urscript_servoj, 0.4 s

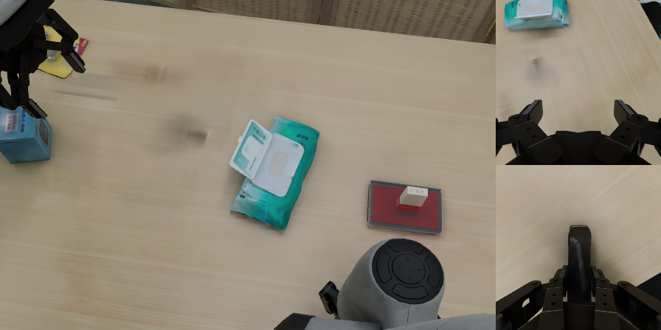R joints -23 -5 46 -174 20 170 -7, 280 -165 44, 0 0 -100, -57 -82 0, 25. L joints 26 10 -12 -117 -20 111 89, 517 310 222, -14 -39 -91, -94 34 0, 80. Camera 115 -35 893, 44 7 -90, 16 -99 0
servoj([-0.4075, -0.0822, 0.8087, -3.0351, 0.3444, 2.9632, -0.1206]) # right
rq_move(177) # right
servoj([0.4579, 0.1739, -0.2028, -2.0399, -0.3418, 1.9351, 1.5548]) # left
rq_move(1) # left

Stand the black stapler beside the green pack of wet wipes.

servoj([-0.2358, -0.4859, 0.7175, -2.9758, 0.5552, 2.5188, -0.2076]) # right
rq_move(255) # right
